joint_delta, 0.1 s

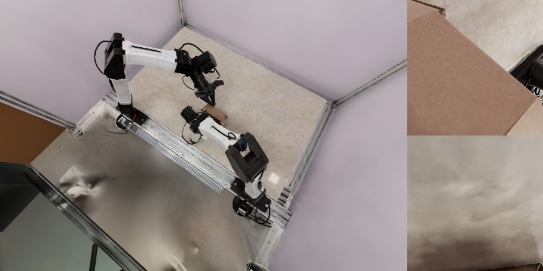R joints 75 118 82 -44 23 -103, 170 -11 37, 42 6 -91, 5 99 9, 66. L joints -45 107 84 -35 41 -52, 245 -1 165, -19 -75 -64, -1 -65 76, 0. Camera -81 -171 819, 24 17 -96, 57 -82 0

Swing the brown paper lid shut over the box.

R500500500500500500501 L486482470521478480500
